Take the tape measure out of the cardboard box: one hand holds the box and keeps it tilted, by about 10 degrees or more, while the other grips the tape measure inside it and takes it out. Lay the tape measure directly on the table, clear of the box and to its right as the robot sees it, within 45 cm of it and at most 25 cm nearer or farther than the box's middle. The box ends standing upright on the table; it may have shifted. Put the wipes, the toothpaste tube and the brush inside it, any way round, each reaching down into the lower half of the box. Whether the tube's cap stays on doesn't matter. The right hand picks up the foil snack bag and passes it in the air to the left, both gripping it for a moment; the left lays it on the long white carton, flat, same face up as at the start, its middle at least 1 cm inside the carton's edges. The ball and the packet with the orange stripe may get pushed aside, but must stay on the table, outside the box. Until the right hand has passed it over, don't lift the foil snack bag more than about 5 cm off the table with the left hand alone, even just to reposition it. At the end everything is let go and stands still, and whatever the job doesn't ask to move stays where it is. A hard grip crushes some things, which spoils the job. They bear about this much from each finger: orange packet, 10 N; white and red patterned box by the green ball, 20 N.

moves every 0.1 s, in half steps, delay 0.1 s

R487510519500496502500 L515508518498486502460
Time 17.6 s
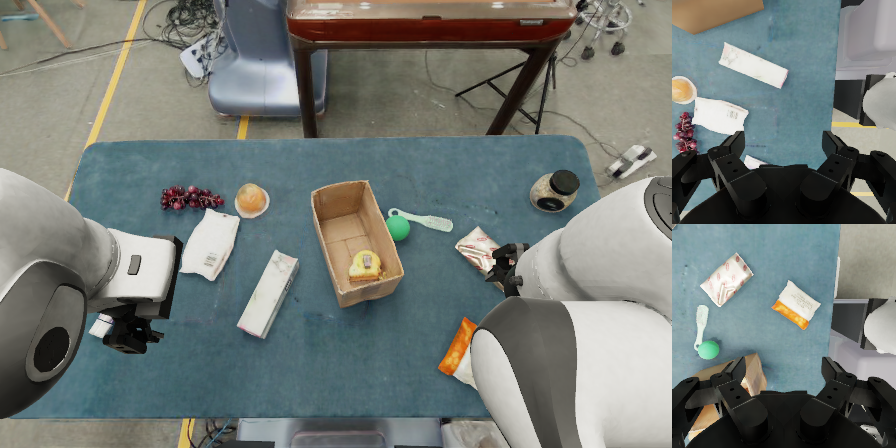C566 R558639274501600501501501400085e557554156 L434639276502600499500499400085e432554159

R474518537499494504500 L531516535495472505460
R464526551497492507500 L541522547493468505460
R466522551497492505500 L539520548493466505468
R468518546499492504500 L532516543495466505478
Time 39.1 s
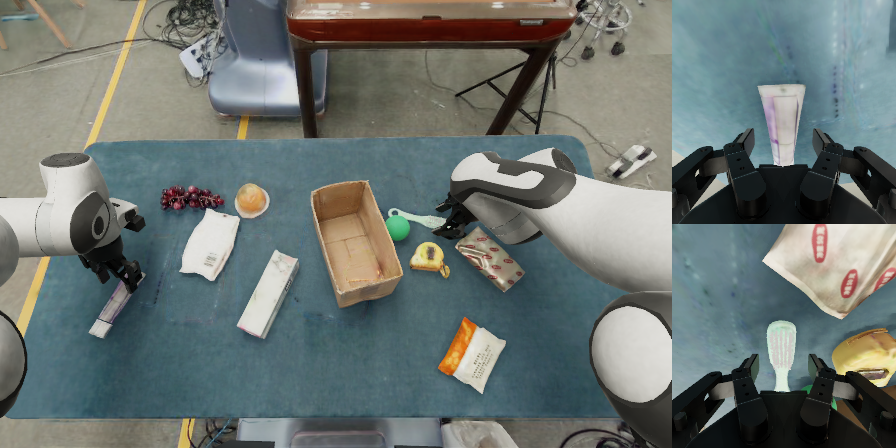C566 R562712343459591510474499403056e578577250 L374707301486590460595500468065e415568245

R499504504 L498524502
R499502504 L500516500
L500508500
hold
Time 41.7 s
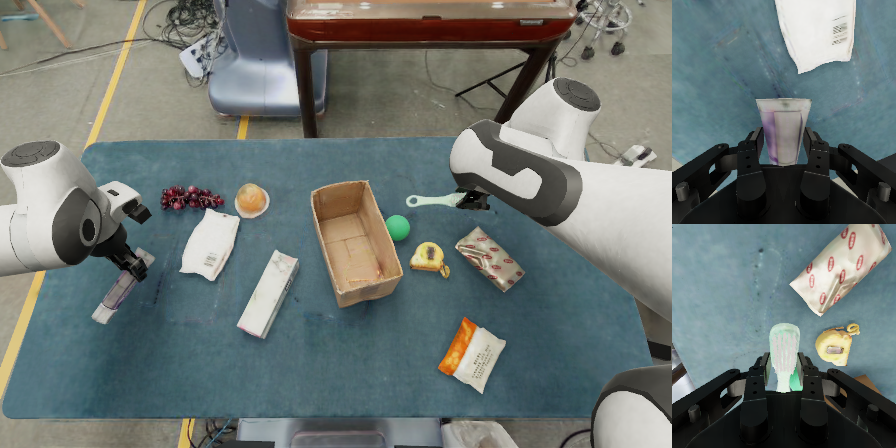C566 R569678343488599505491504400030e566562235 L393684304496598482585494447044e423553222

R532388496496484464490 L578418502523524480490
R530390499496484464490 L576418505523524482490
R530402497496488468490 L578420504523524482490
R526414499497490470490 L580420502523526482490
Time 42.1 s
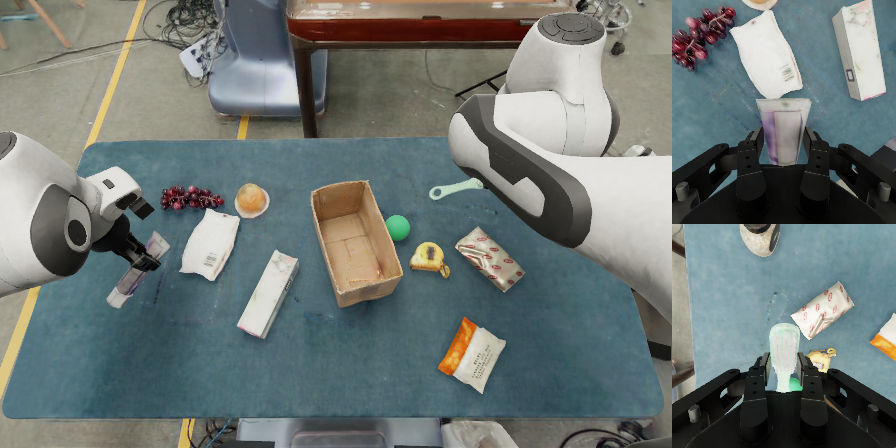C566 R575656343513599502505502400030e561557228 L409667306507600500572494431044e430548205

R518446499499492482490 L565430500519522482490
R512472498500498490490 L547448500514514487490
R510490498 L533466500509512492490
R508488499499500496490 L531472501507510495490
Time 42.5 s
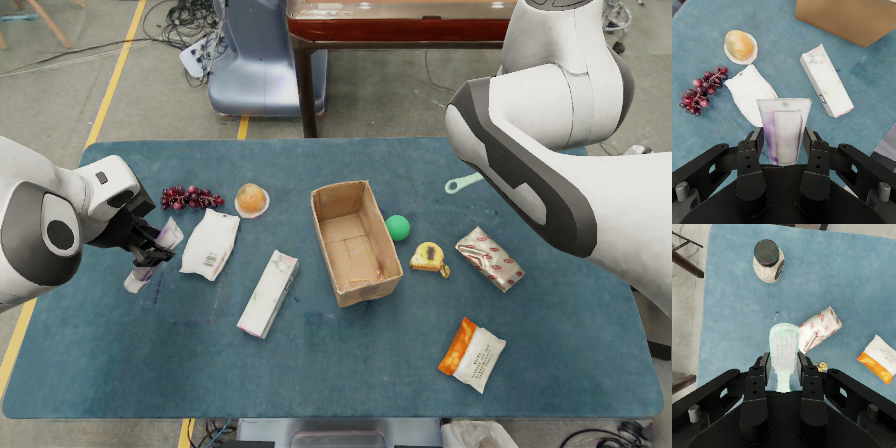C566 R577646343524597502510500400030e560555225 L421653306519598511561497421044e434547192

R504486499 L522476498505506495490
R504490499 L516480497505506495490
R504494499 L514484498505506495490
R504496497 L514486499504504497490
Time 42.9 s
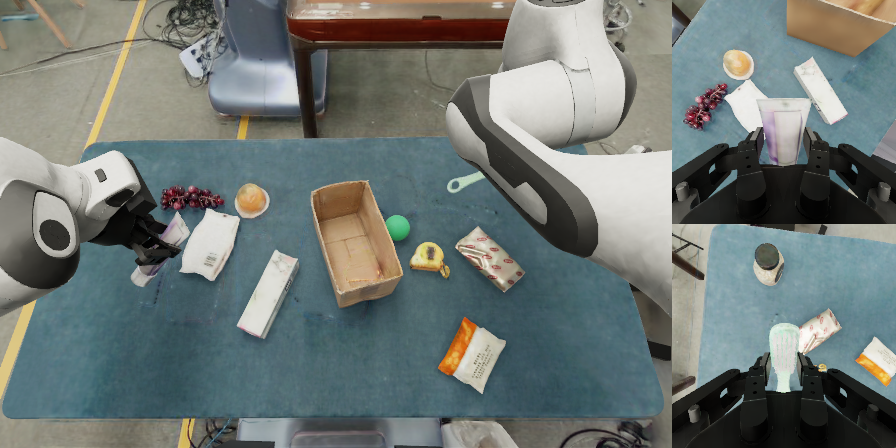C566 R578645343524597502510499401030e560555225 L426649307523596514557498418044e434547189

R502496498 L512486498502504498490
R502496498 L510488498502504498490
R502496500 L510486500504504497490
L510486500
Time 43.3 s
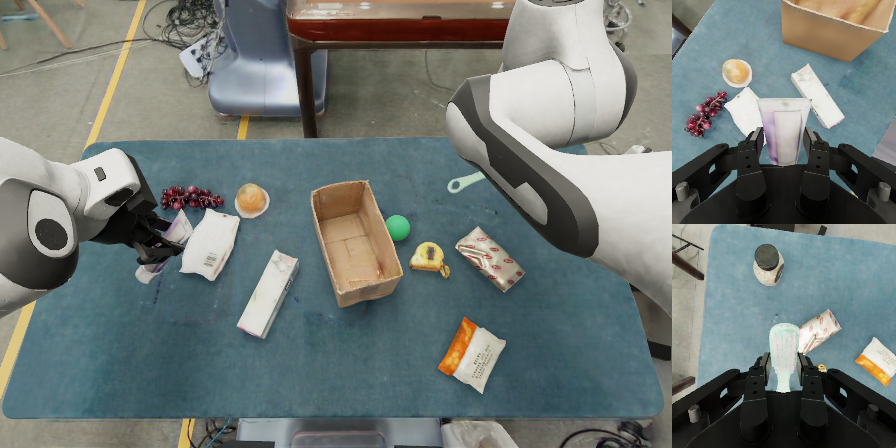C566 R578645343525597502510499401030e560555225 L428647307525596515555499416044e434547187

L510490498502502498490
L504496497
hold
hold
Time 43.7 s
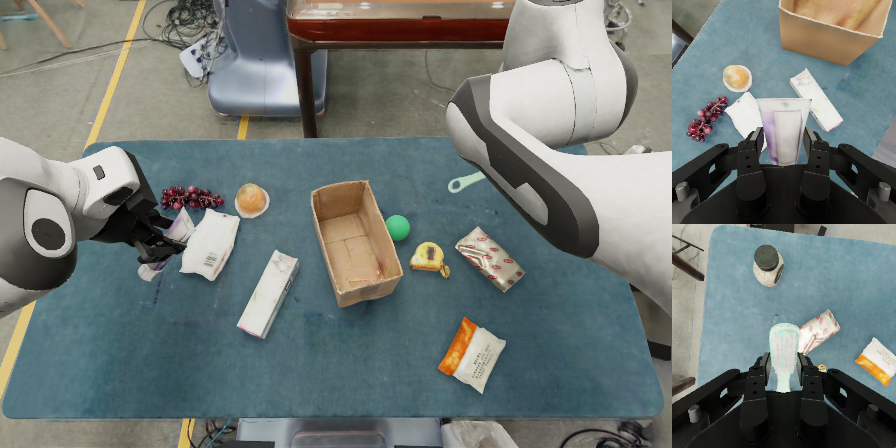C566 R578644343525597502510499400030e560555225 L429645307526595516554499416044e434547186

hold
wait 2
L526498499502502498490
L549498501503506495490
L566500504503506495490
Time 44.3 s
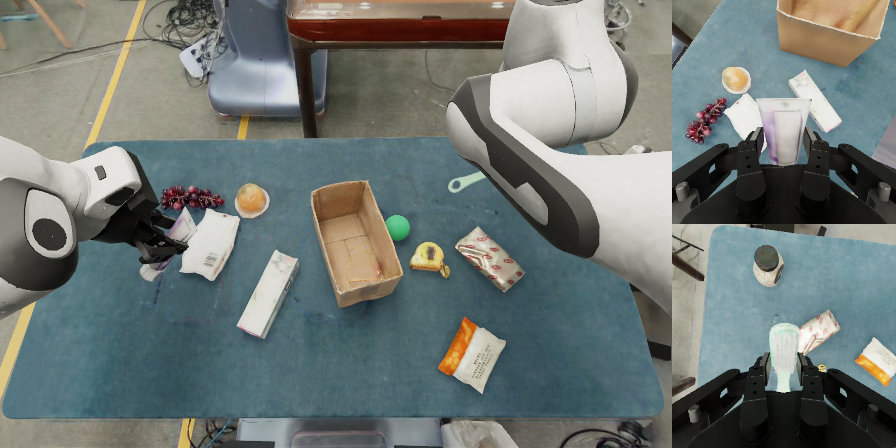C566 R578644343525597502510499400030e560555225 L433645307528595516553499415044e435547186

L558502506503504495490
L556502506503504495490
L558500506503504493490
L560500505503506495490
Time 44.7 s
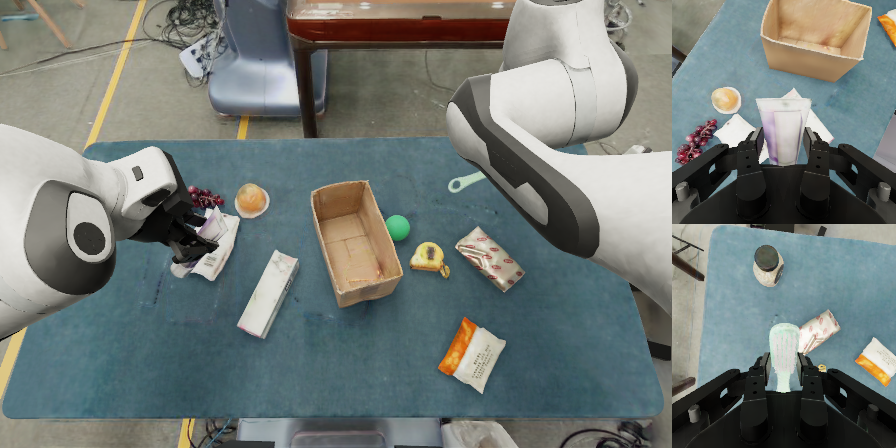C566 R578644343525597502510499400030e560555225 L445645308532593517549499413044e435547185

L558502506503504495490
L556504508503504495490
L556504508503504493490
L558502508501506494490
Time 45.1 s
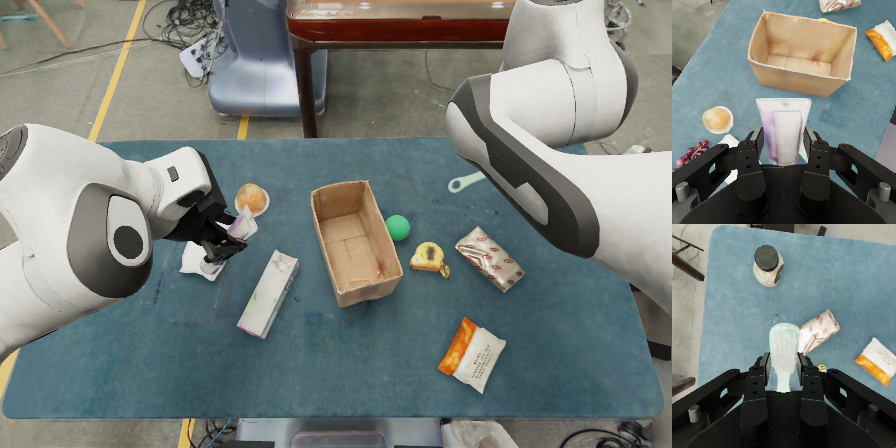C566 R578644343525597502510499400030e560555225 L458645308536592517545499411044e435547186

L558500508503506493490
L559500510503504495490
L558502508503504495490
L560502507501504494490
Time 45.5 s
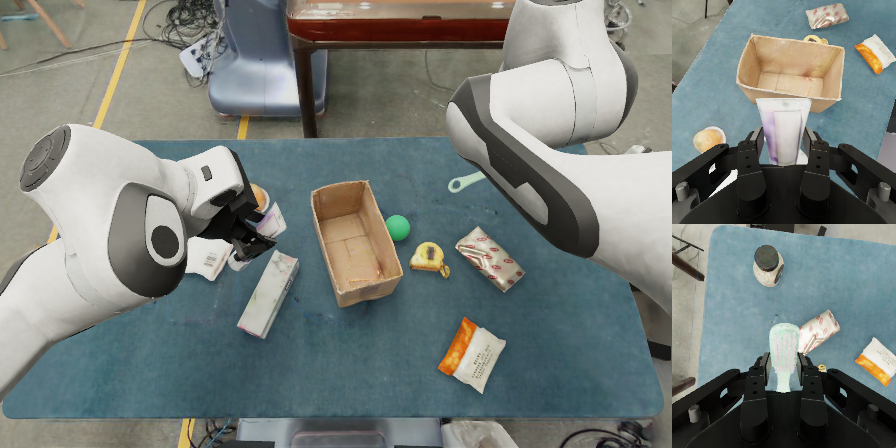C566 R578644343525597502510499400030e560555225 L470645309540590517541499409044e436547188

L559502510503504493490
L557502510503506495490
L558502508503506495490
L558500508503504493490
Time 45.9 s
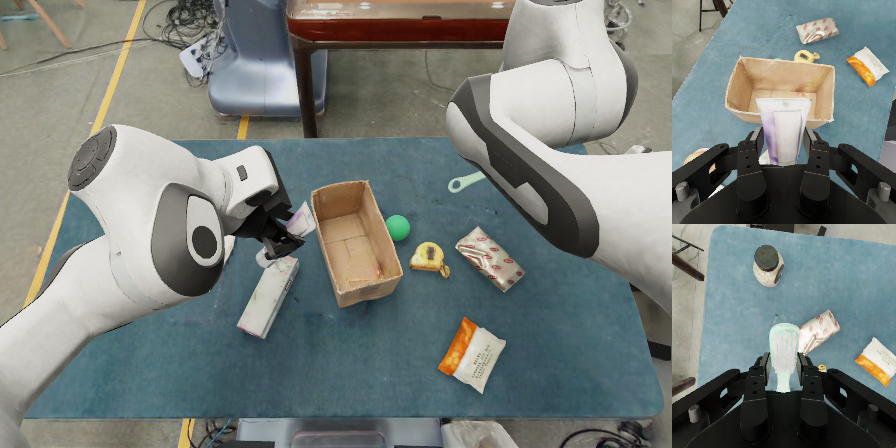C566 R578644343525597502510499400030e560555225 L483645310544588517537499407044e436547191

L557502510503504493490
L558502508503506493490
L561502509503506493490
L560500507503504495490
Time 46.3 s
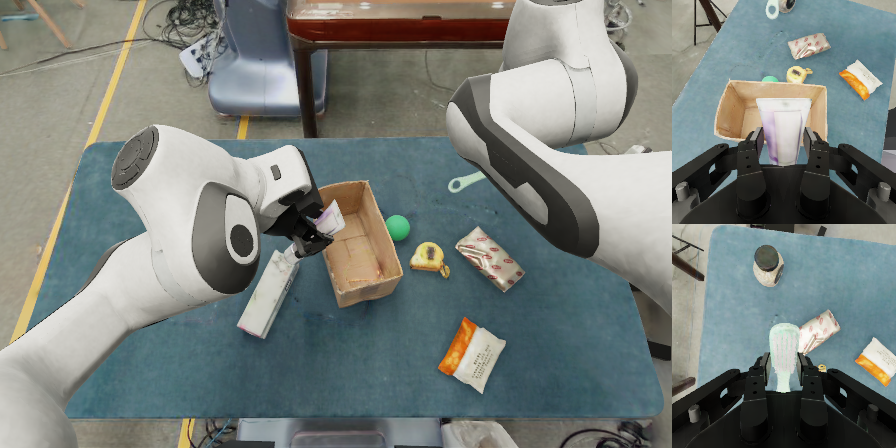C566 R578644343525597502510499400030e560555225 L495645311549586516533499406044e438547195

L558502508501504496490
L554502509501504496490
L545502510501504496490
L536502508503502495490
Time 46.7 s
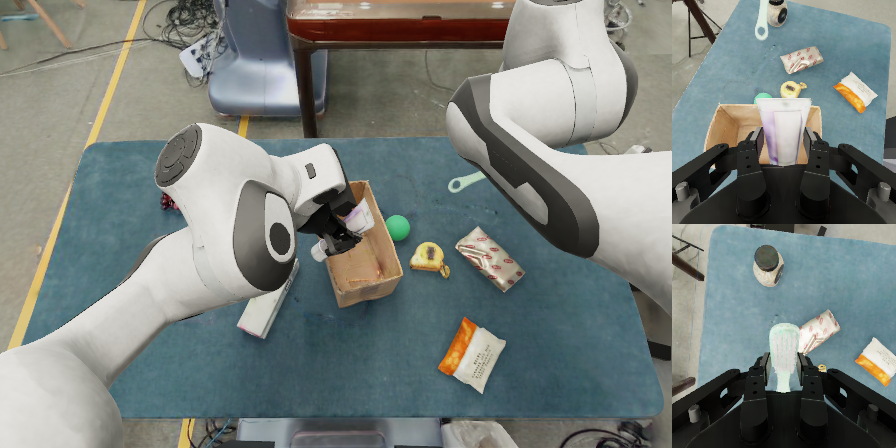C566 R578644343525597502510499400030e560555225 L507645312552584515530499405044e439547199

L519500503
L517502503
L515502503500502498490
L521502504
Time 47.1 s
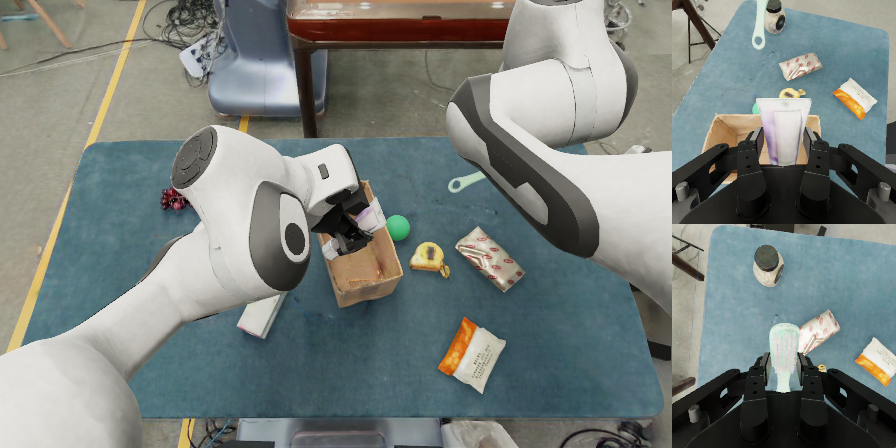C566 R578644343525597502510499400030e560555225 L511645312554583515529499404044e440548201

L519502505
L515502505502500498490
L515500505
L515502503
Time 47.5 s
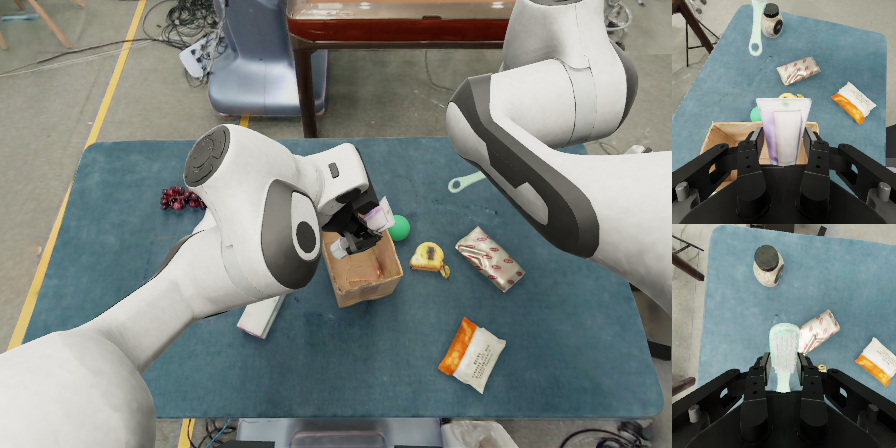C566 R578644343525597502510499400030e560555225 L515645312555582515528499404044e441548203

L511502504
L505502503
L503502504500502500490
L501502504
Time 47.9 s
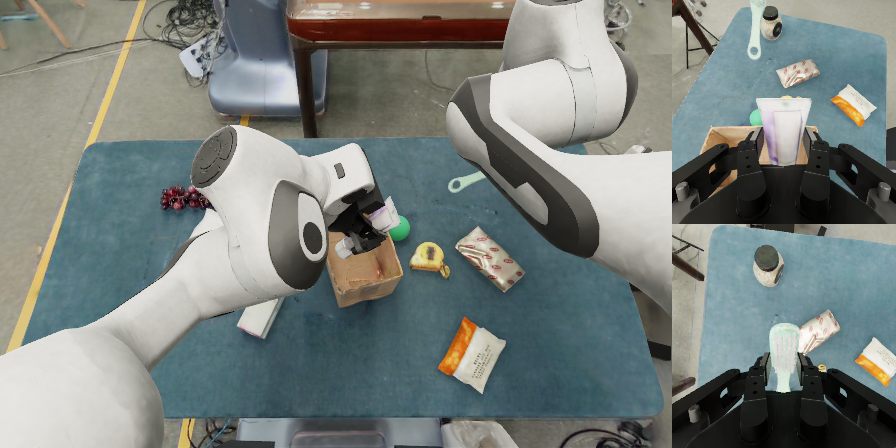C566 R578644343525597502510499400030e560555225 L516645312555582515527499404044e441548203

L501502504
hold
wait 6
L500524500
L500550500
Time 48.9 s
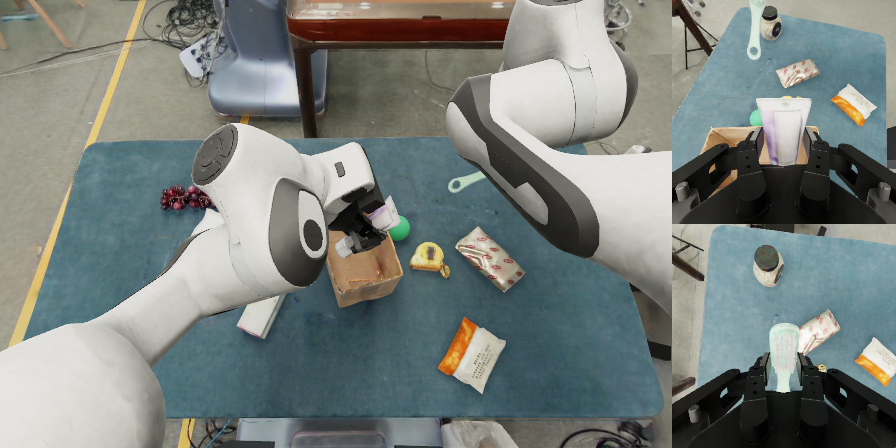C566 R578644343525597502510499400030e560555225 L516645313556582515527499404044e442548205

L500566500
L504562499
L504552499
L502556500
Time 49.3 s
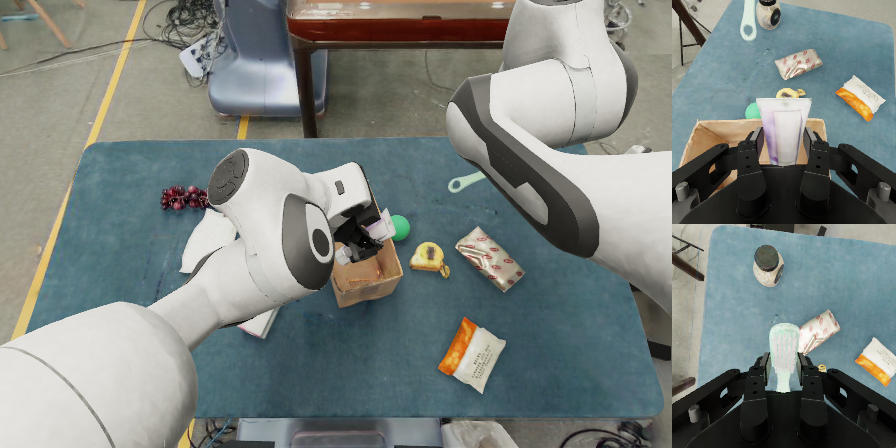C566 R578644343525597502510499400030e560555225 L516658313555582514526499404044e443550211

L500560500
L502558502
L502556502
L502556502
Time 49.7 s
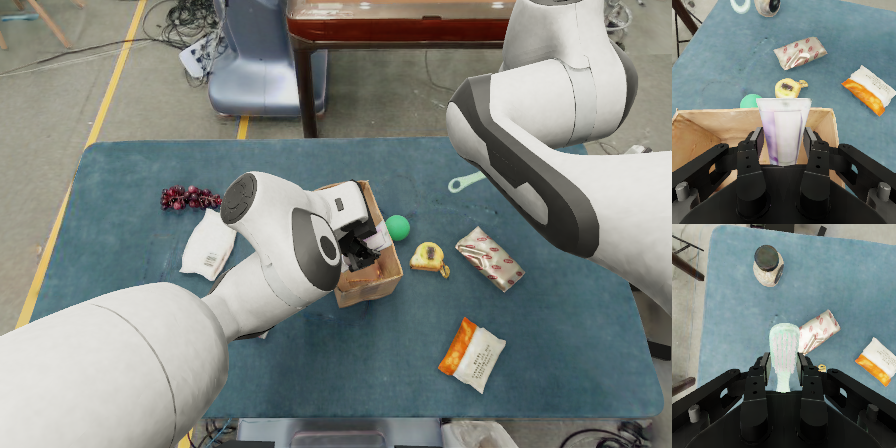C566 R578644343525597502510499400030e560555225 L516670313555582514526499404044e446552219

L502556500
L502552502
L502544502
L502538502
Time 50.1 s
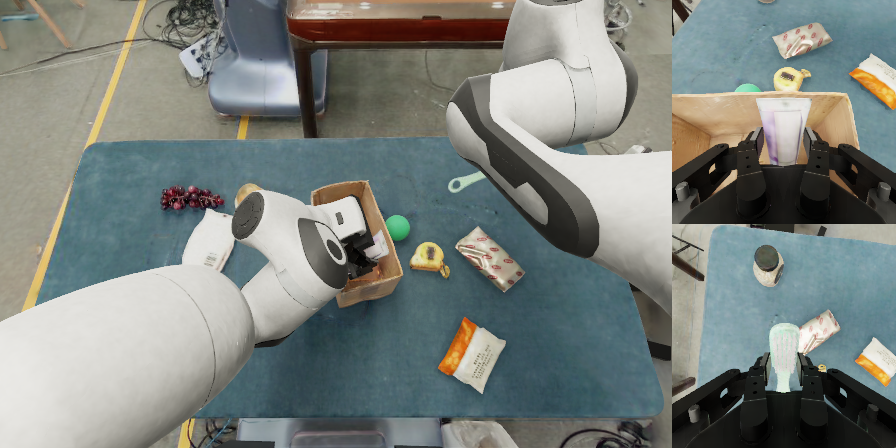C566 R578644343525597502510499400030e560555225 L516682312555582514526499404044e448556226

R482500493501498496490 L502526500
R465500488501496494490 L502516500
R446500481503496491490 L500506502
R445498479503496491490
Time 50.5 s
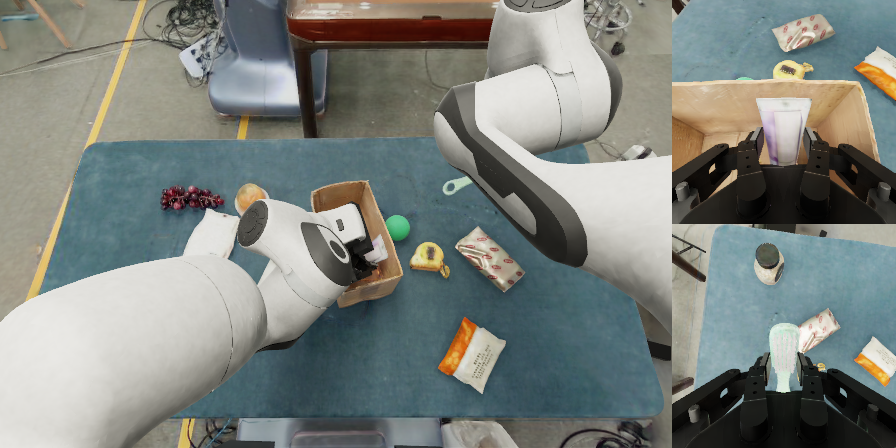C566 R573644342528596503512499401030e559554223 L516687313556582514526499404044e449558230

R449500479503496491490 L500500500502498500516
R447502479503496493490 L500500498502498500516
R446500481503496491490 L500500498500498500516
R446498481503496491490 L500500498500500500509
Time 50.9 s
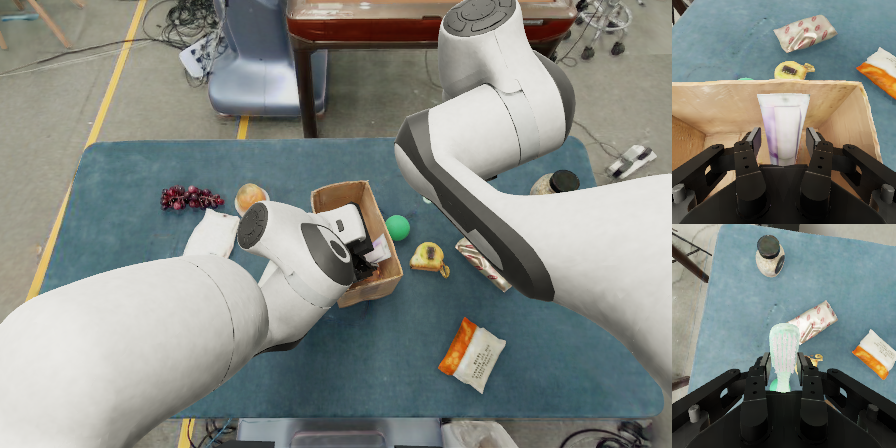C566 R562644338533594505515500401030e556553220 L517687313556582515527500404055e449558230

R454500482501498494490 L483476495
R465500484501498496490 L468452490
R473500487501498494490 L454434484
R480500491 L469458487
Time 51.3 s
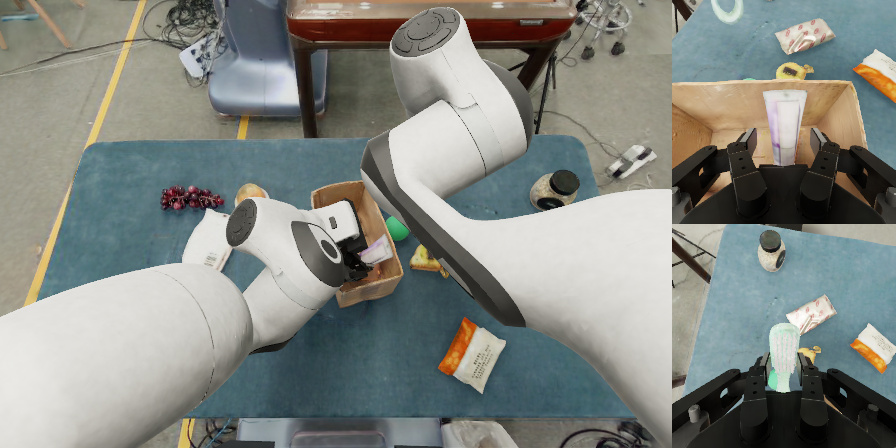C566 R552644335537592507517500401030e553552218 L512680312556581516527500404060e447555225

R474500488499498496490 L474468488498498500500
R472498489501498496490 L468462490496498499500
R465498486501498494490 L455444488
R454500482501496494490 L447448487493492495500
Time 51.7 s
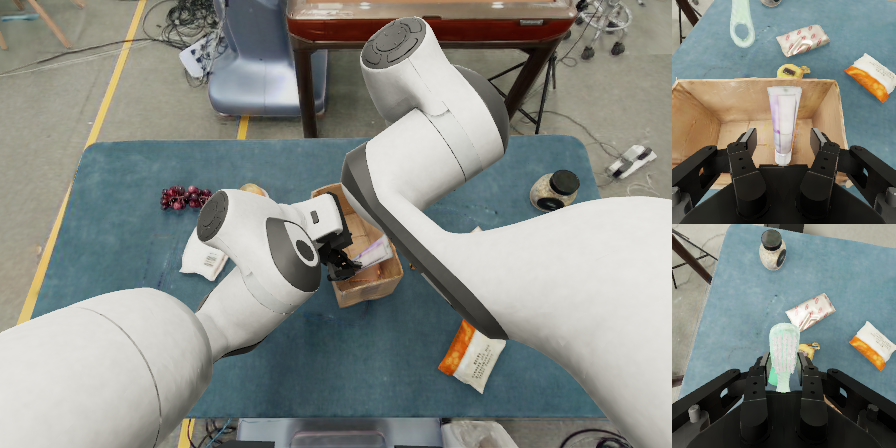C566 R546644333541591508518500402030e552552218 L506672310556581515528499404060e443551216

R452500480501496494490 L445468490488484492500
R447500479503496491490 L442486492486478488500
R445498479503498491490 L440492496483474485500
R448498481503498491490 L444498496483474483500
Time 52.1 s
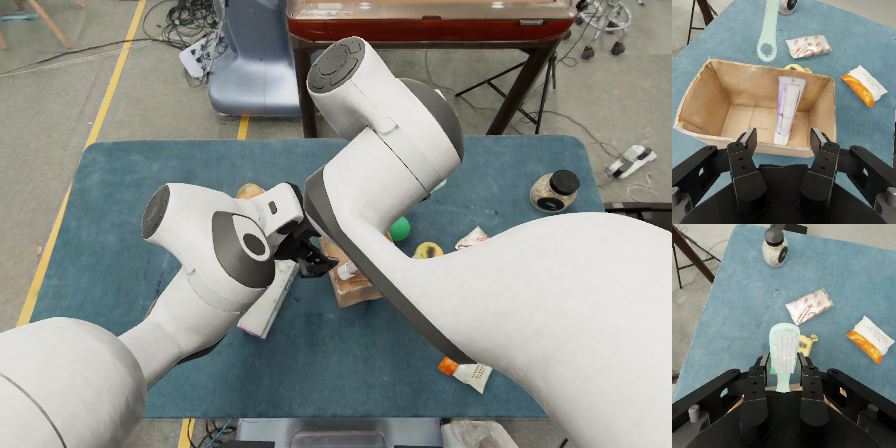C566 R535644330545589510521500402030e549552217 L493665309560579516540488409060e439548207

R448500483501496492490 L446500495483474483500
R448502483501496492490 L445496498483474483500
R446500481501496492490 L444496496483474483500
R446498483503496491490 L445496498483474483500
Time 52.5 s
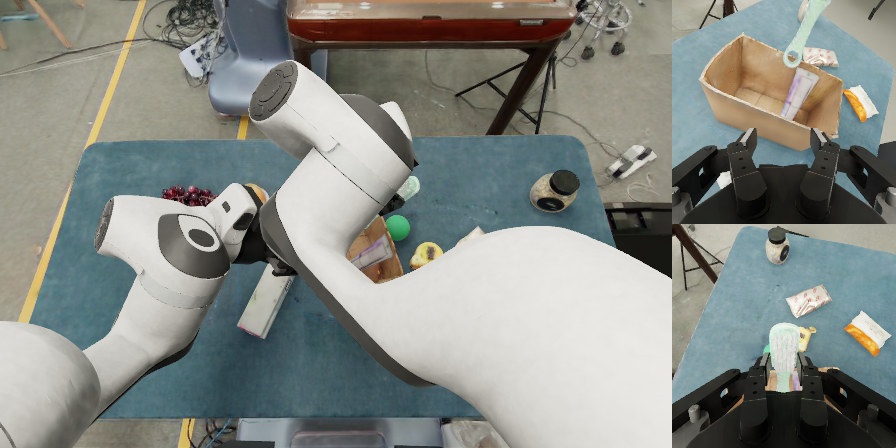C566 R524644326550586512524500403030e546553217 L481665308566573518555471422060e437548205

R446498483503498491490 L445498498483474485500
R470502491 L471498497490486492500
R479502494499498496490 L476496500492488491500
R481500495 L475498498490484490500
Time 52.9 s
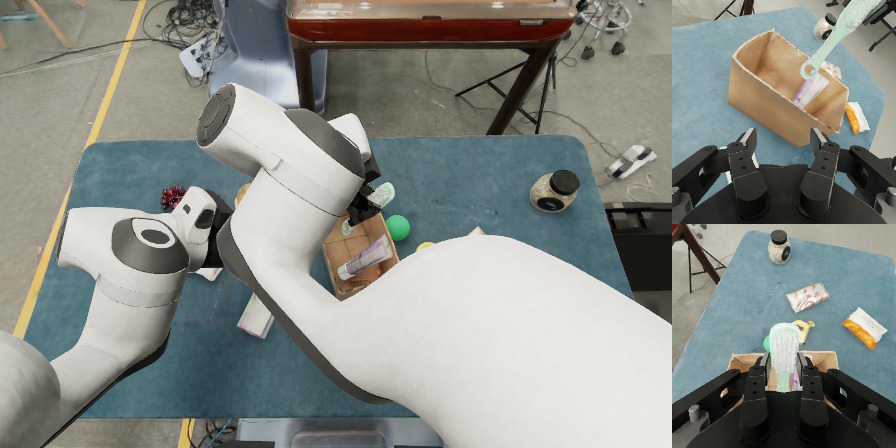C566 R515644323554583514526500403030e543554218 L472665308569569521562458434060e434548204

R470498489501498496490 L463500498490484490500
R478498490 L477498498493490493500
R493500497 L488496500495492495500
L488498500495492497500
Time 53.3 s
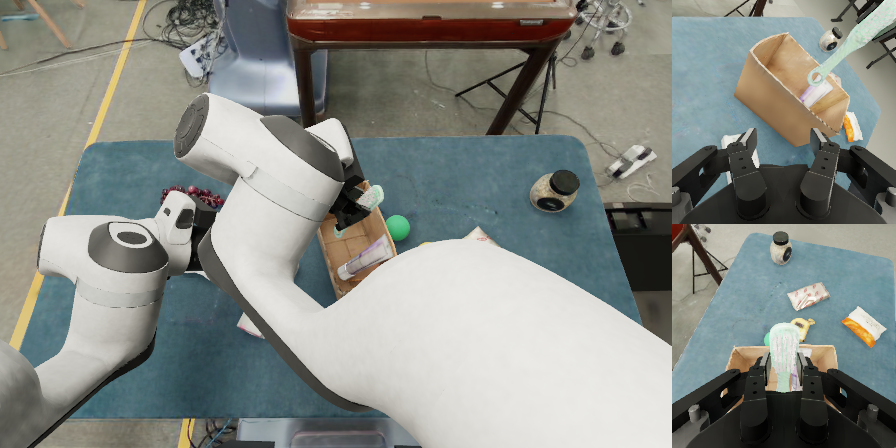C566 R510644321555582516527500404030e542554219 L466665308571567523565450443060e433548204

L484498499495492495500
L486498499495492495500
L488496500495494495500
L488498500497494496500
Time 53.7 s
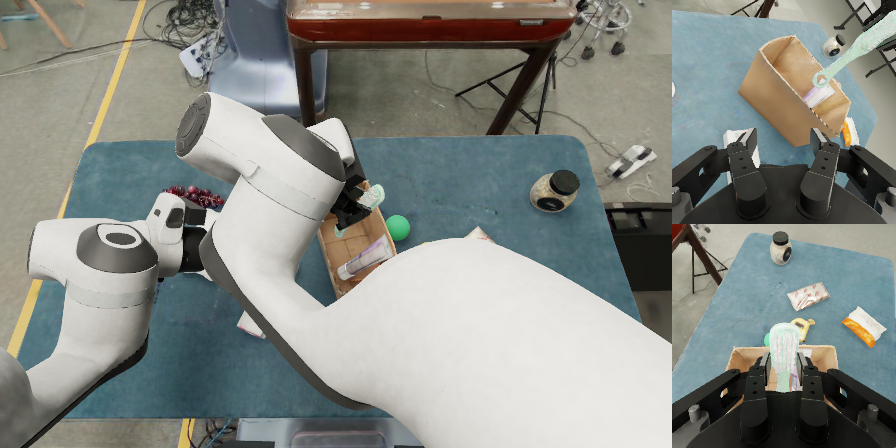C566 R510644321555582516527500404030e542554219 L463665308572565524567446449060e433548204

L490498500497494496500
L494500499
hold
hold
